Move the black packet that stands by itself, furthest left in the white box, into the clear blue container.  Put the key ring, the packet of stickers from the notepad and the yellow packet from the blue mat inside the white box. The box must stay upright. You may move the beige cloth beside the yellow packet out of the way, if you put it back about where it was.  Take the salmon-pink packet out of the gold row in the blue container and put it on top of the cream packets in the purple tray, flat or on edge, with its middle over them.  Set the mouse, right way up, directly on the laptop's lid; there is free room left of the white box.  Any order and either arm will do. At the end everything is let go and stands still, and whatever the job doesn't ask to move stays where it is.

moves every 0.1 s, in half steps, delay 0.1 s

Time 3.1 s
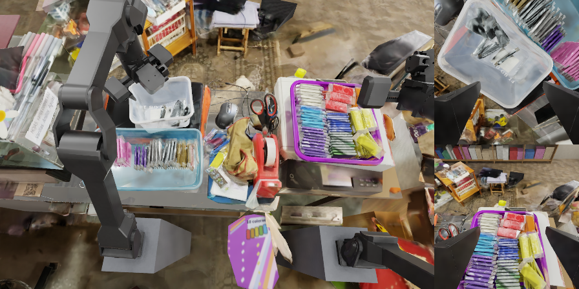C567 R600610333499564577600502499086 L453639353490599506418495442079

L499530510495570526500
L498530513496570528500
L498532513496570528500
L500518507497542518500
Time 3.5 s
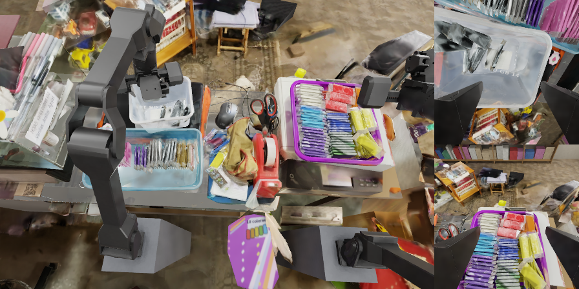C567 R600610333499564577600502499086 L454646355476597511404478485077

L499506503499514505500
hold
hold
hold
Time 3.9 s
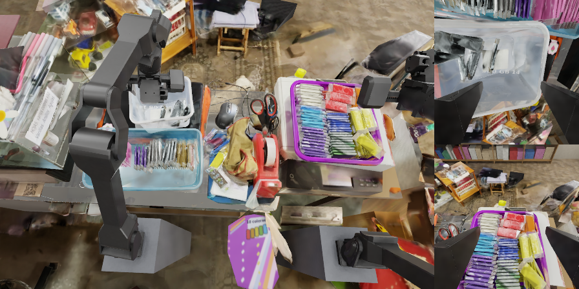C567 R600610333499564577600502499086 L453646354476596511403477487077

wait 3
L494530510496498500495
L490564522488498500495
L490576519486498499500
L494572513487498501500
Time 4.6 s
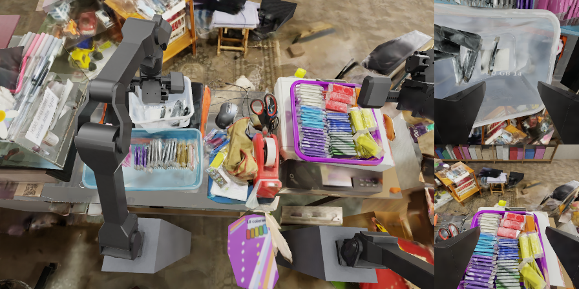C567 R600610333499564577600502499086 L452655358475597505404476488073

L497562506490498503493
L499560505491498505495
L497552502497498506484
L497548502499500505488
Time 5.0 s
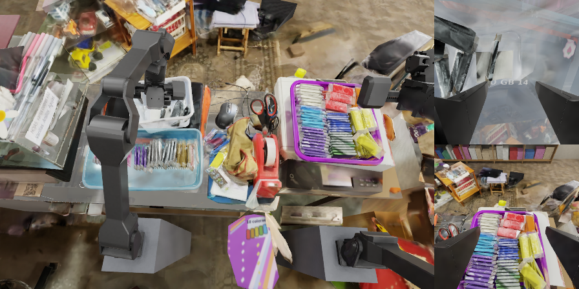C567 R600610333499564577600502499086 L451668359472596500405472488050

L497526502499500503494
L498508501500500500508
hold
hold
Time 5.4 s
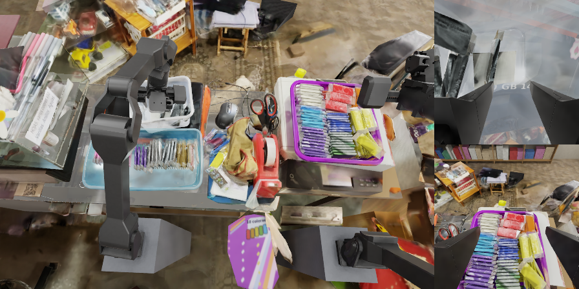C567 R600610333499564577600502499086 L451671359471596500405472488050

hold
hold
L501506497
L502510496500502500500
L501510497
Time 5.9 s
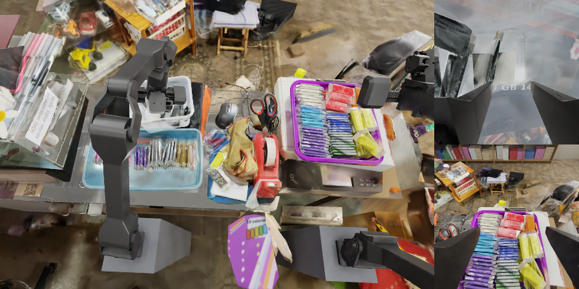C567 R600610333499564577600502499086 L451672358472596500405472489050

L502506499
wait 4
L500502500
L500506500
L500506500
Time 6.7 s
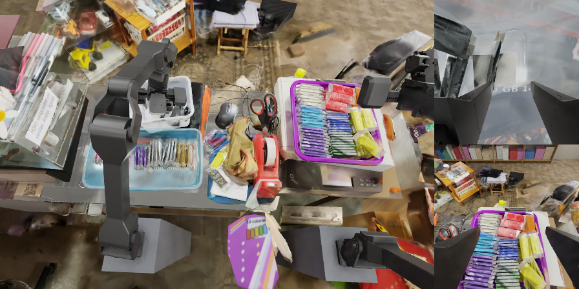C567 R600610333499564577600502499086 L451672359472596500405472489050

L500500500
L500500500
hold
hold
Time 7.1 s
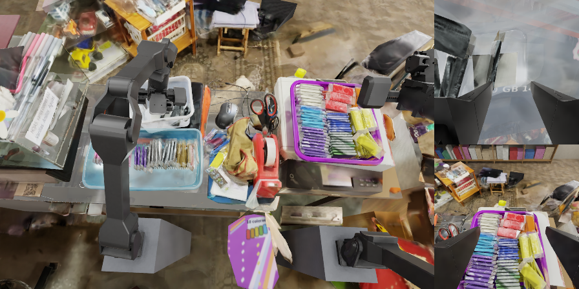C567 R600610333499564577600502499086 L451672359471596500405472489050

hold
L500502496493498500500
L501504490486496499500
L500504488483494498500
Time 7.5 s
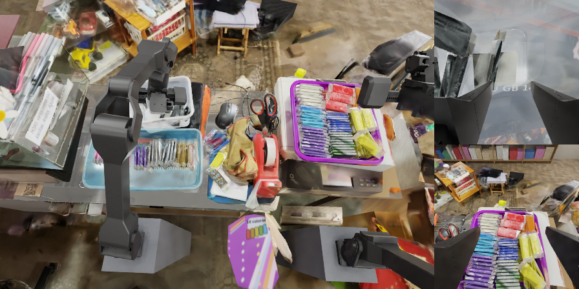C567 R600610333499564577600502499086 L451672359471596497405471490050

L499502487483494498500
L500502493490498499500
L500502496
L501500497
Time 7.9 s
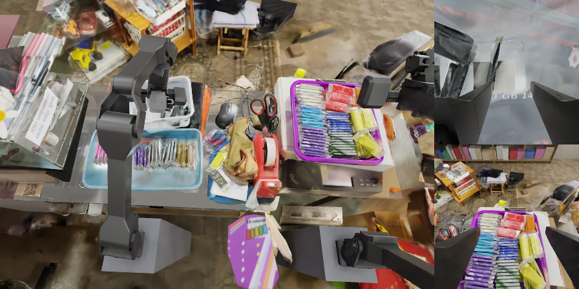C567 R600610333499564577600502499086 L451672357472595488405471489050

L499498498
L500492500
L500488500
L500490500
L499496498
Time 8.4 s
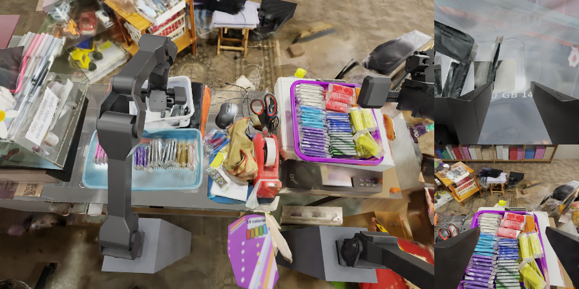C567 R600610333499564577600502499086 L451671357472595488405471489050

hold
hold
hold
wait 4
L497496511514502504526
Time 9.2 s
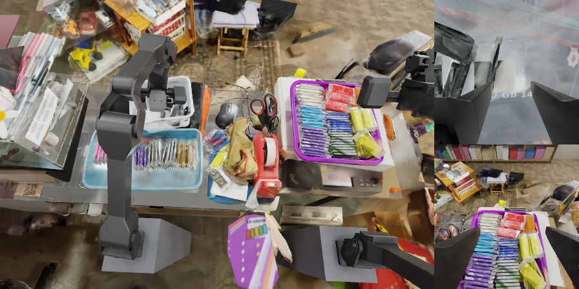C567 R600610333499564577600502499086 L451671357472595489405471489056

L495494519529506506526
L495506515522504506513
L498516504506502503500
L499520498
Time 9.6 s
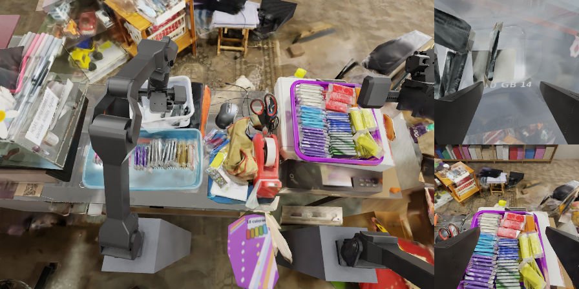C567 R600610333499564577600502499086 L451671359470595501405470488074

L498522501
L496516500
L496512498499500503500
L495506499499500505491
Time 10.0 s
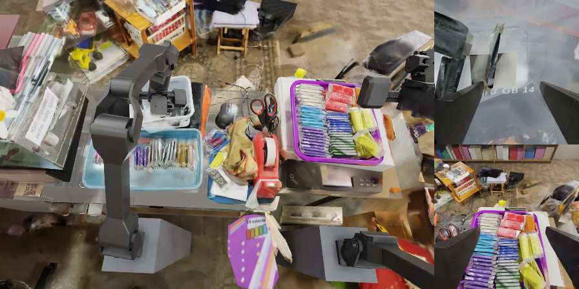C567 R600610333499564577600502499086 L450675359469595500406469488074

L493504500498500508491
L489504497496498509488
L488504495496498509495
L486502496498498508486
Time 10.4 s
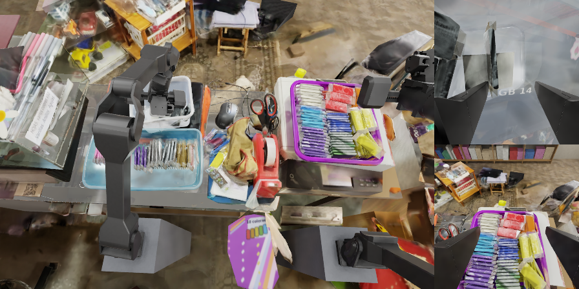C567 R600610333499564577600502499086 L449676359464593499408464488049

L489504497498500508500
L492502498499500505495
L497502499499500503507
hold
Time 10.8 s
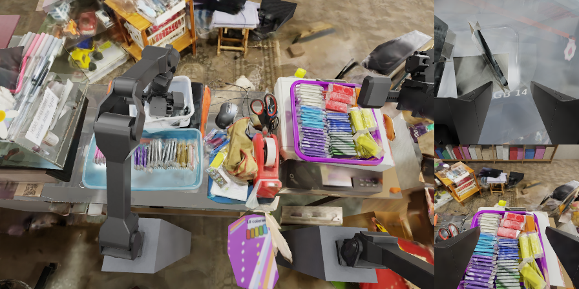C567 R600610333499564577600502499086 L447676358460592498409460489045

hold
hold
hold
L506502499497500495500
L512502497495498491500
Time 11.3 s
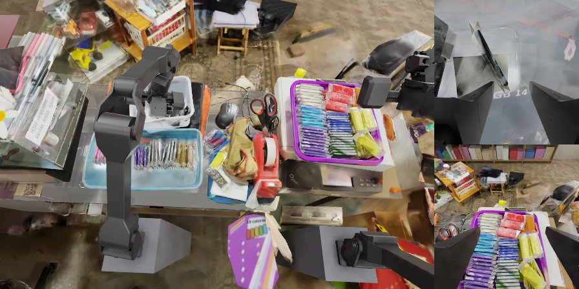C567 R600610333499564577600502499086 L448676358461592498409461489046

L514502496496498489500
L512502497496498489500
L508502498496500493500
L504502500
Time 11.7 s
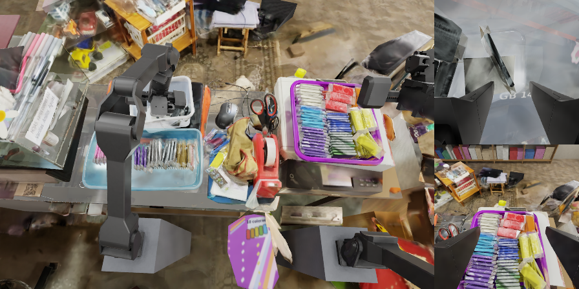C567 R600610333499564577600502499086 L450676358467594494406467488046

hold
hold
L502502499500500500460
L502502499500500500460
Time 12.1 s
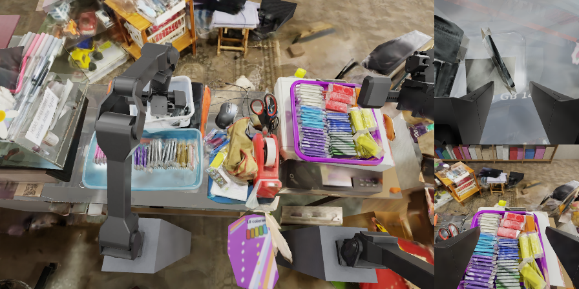C567 R600610333499564577600502499086 L450676358467594494406467489022

L502502499499500498474
L500502500500500500495
hold
hold
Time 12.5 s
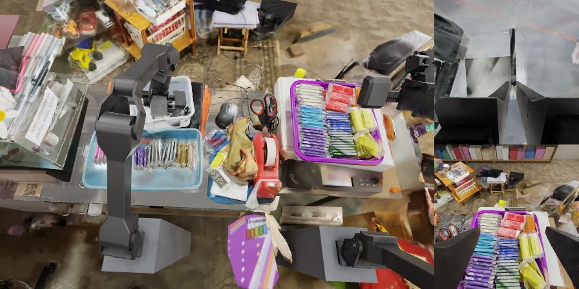C567 R600610333499564577600502499086 L450676358467594494406467489006

hold
L500500500500500500506
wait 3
L501484502
L500468500503500498500
L499456503506502499500
L498454504509502499500
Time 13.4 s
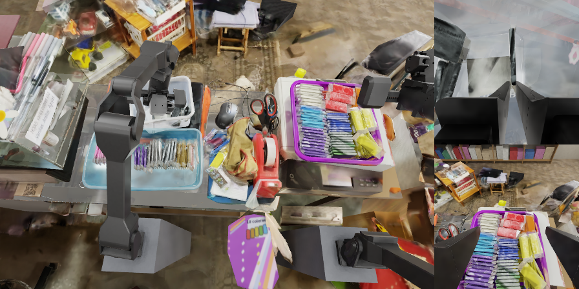C567 R600610333499564577600502499086 L450672358468595496406468489006

L502438503509502495500
L505422501511504491500
L510406497516504488500
L514400492518504487500
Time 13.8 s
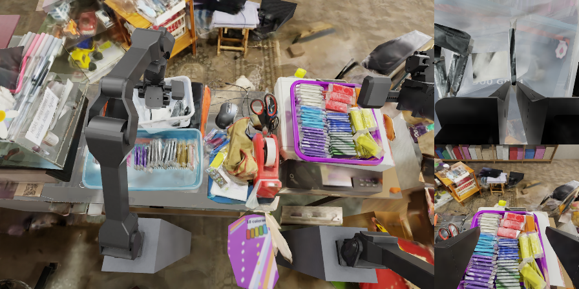C567 R600610333499564577600502499086 L451658357473596503404473489006

L512406477519498489500
L509414464519492489500
L503450433508464491500
L494478411500438488500
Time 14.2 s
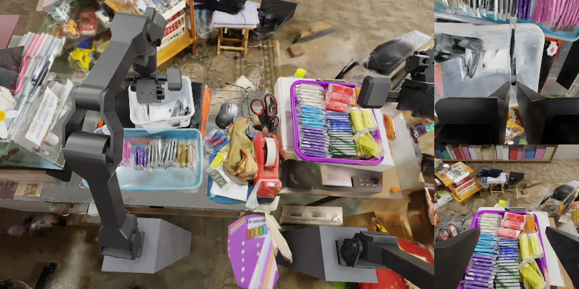C567 R600610333499564577600502499086 L453641350479597513404483479006

L491500397495426487500
L492504396495426487500
L494512399499426487500
L497520400505428488500
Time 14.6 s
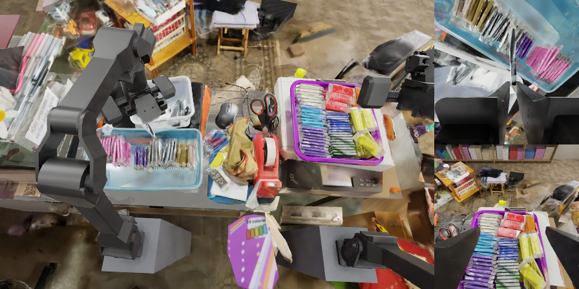C567 R600610333499564577600502499086 L450642329485599499426488434006

L501530402509428488500
L504534403512426488500
L505542409512426488500
L504544415512426488500
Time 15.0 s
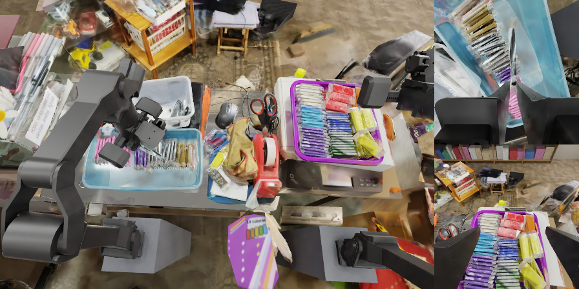C567 R600610333499564577600502499086 L449650307494600501473499404006

L502558436509448492500
L502570455505468497500
L501586481502488499500
L501594495
